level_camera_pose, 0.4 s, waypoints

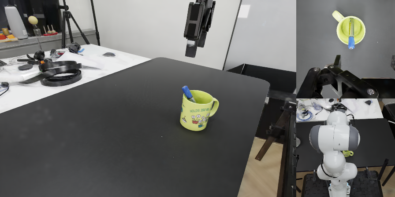R 116 95 392, 1 100 5, -47 5 -88, 88. Camera 323, 1 50 86, 100 -2 0
R529524348501600505453505412088

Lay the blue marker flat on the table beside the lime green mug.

R529541353500600500454500411088
